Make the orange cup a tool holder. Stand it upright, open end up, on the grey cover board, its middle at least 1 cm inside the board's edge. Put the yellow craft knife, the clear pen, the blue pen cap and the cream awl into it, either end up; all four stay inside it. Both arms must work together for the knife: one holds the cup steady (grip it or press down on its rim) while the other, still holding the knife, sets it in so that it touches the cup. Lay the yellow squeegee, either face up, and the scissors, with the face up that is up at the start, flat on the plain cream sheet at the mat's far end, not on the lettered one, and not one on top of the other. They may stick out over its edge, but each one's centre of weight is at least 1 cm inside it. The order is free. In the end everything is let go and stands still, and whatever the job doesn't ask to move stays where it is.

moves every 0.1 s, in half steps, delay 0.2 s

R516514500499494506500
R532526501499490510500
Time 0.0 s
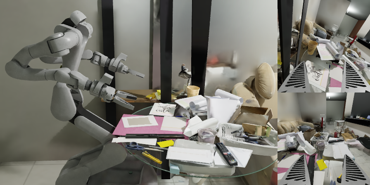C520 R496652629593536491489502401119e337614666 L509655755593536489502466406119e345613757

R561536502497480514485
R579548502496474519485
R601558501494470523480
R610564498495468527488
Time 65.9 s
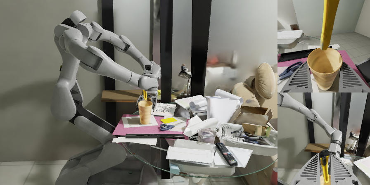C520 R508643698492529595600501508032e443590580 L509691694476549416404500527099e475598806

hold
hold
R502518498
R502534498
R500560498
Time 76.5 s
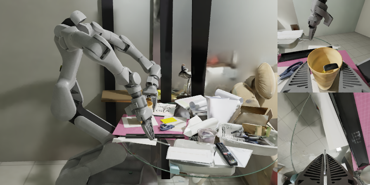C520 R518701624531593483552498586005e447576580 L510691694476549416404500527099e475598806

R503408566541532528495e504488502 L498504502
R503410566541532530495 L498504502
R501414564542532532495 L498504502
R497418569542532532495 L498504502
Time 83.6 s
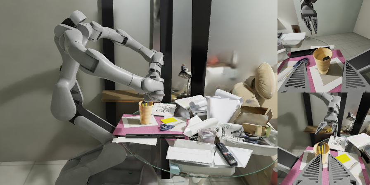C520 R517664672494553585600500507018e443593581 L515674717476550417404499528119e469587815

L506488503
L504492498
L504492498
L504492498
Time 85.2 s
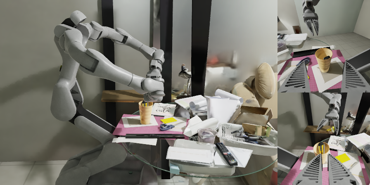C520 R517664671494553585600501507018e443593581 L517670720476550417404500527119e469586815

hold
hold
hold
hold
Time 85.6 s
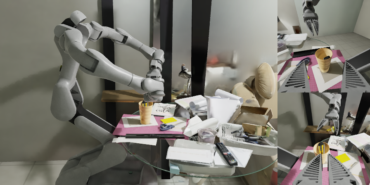C520 R517664671494553585600501507018e443593581 L517670720476550417404500527119e469586815

done
